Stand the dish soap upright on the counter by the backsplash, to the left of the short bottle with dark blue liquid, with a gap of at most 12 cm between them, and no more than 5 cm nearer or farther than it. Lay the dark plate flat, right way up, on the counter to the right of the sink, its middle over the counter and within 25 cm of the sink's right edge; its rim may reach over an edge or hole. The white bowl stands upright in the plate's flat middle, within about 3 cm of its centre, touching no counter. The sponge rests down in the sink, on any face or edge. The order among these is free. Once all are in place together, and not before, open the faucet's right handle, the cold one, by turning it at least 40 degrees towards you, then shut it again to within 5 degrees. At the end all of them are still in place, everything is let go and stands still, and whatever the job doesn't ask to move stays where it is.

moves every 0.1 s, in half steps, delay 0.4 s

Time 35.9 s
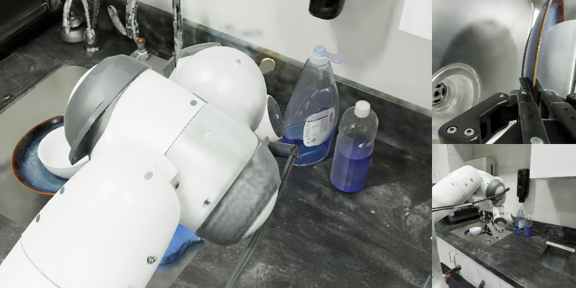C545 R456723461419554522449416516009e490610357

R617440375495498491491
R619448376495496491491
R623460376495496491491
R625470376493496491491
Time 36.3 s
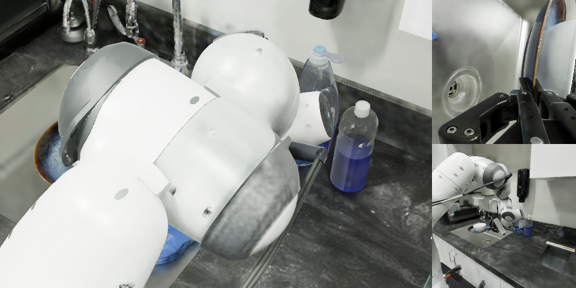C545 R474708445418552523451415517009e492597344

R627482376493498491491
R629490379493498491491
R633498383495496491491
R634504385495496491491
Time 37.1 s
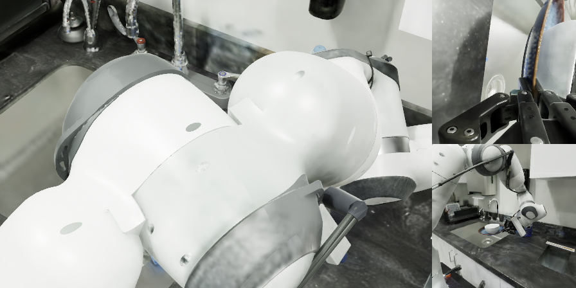C545 R509700415420556523447417518009e496591329

R626538404494496495491
R613552415494496497491
R578568442492496495491
R548580465492496495491
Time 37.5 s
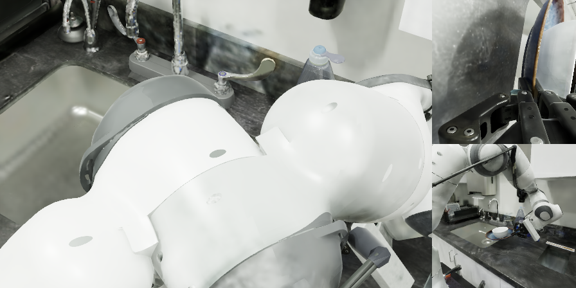C545 R528700399422559523444419519009e501594325

R524576480491496493491
R515570487491496491491
R515552489491496489491
R519540488491496489492
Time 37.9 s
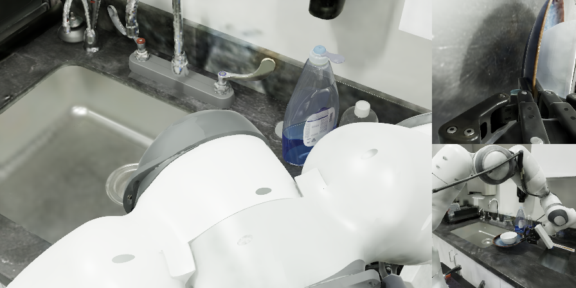C545 R541706390423560523443420519009e506600323

R522536486491496489492
R522534484491498489492
R522534484491498489492
R522534484491498489492
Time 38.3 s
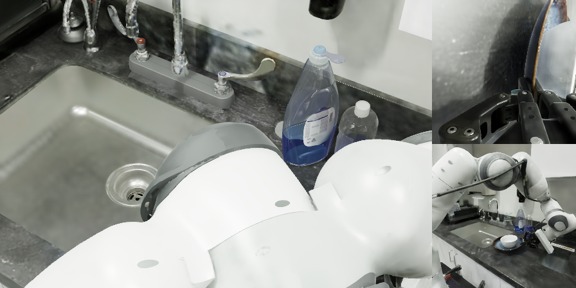C545 R540710390422559523444419518009e508603323

R520532486491498491515
R513524489493498493516
R509514493496500498516
R504506498498500498508
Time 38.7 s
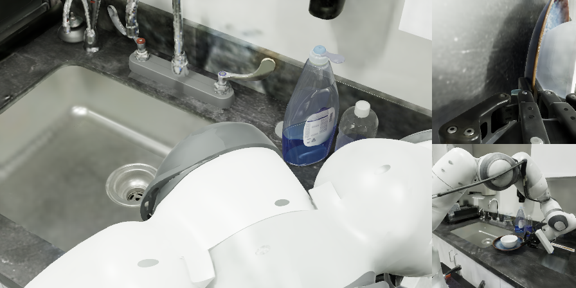C545 R541712390424561522442421519008e508603324

R502506498
R498506498
R498506500
R498506500
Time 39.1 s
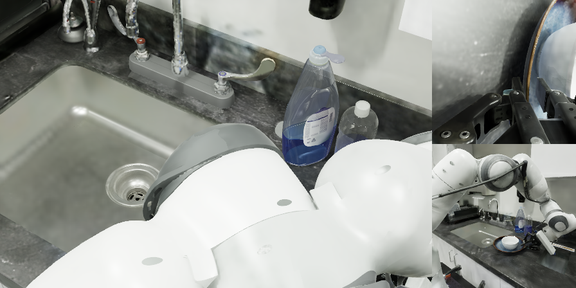C545 R543714388425563520440423520024e509604324

R498506500
hold
hold
hold
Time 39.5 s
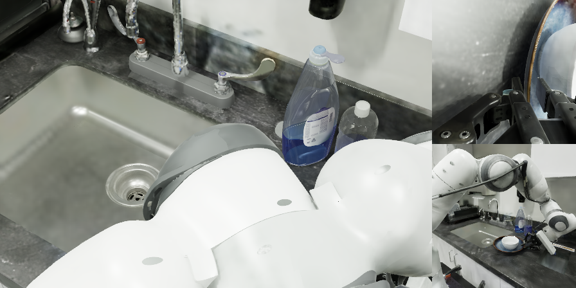C545 R543714388425564519440423520024e509604324

hold
hold
hold
hold
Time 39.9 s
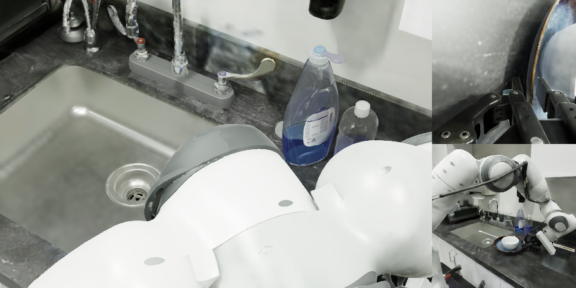C545 R543715388425564519440423520024e509604324

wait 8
R517484496
R533472489
R556452486
R568434481
R541406496498500498500
R511388515499502494500
R463416550496502478500
R424444577496502463500
R398480596495504451500
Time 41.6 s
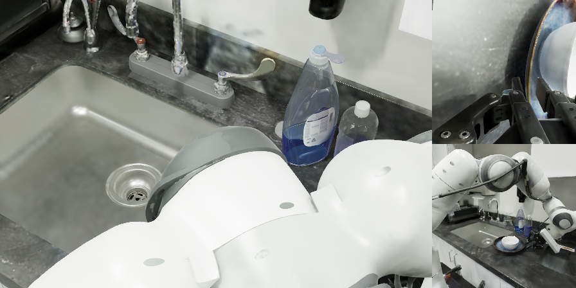C545 R551707387428566520437425520024e507601324

R379502598496506445500
R377506598496508443500
R382502596496510441500
R393488604498510443523
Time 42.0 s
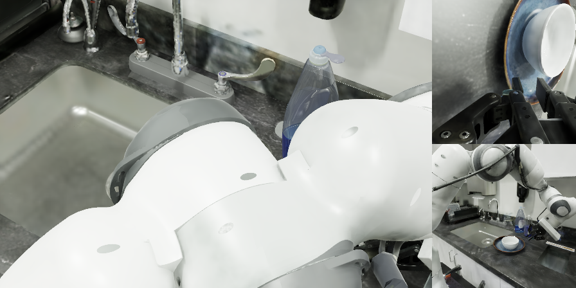C545 R547699397439577520426436521024e499593325

R404478613498510445523
R419466622497508449521
R430458632497508453512
R444452639498508458500
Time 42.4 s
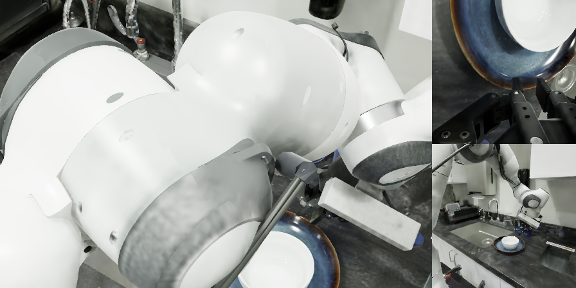C545 R531701416465592520411461524026e482581329

R453448644498508462500
R465444649497508466500
R474442656499508470500
R481446663499508472500
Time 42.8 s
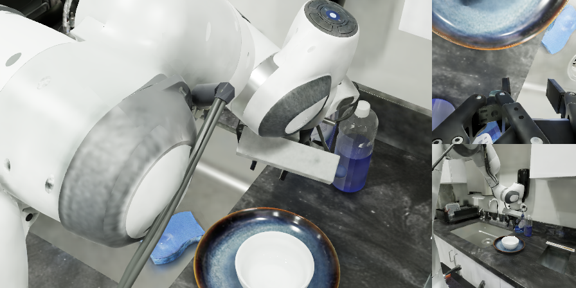C545 R518695436491598519404486526047e470576334

R485454663495508473500
R503472663493508473500
R521484667493510471500
R550510656493510473500
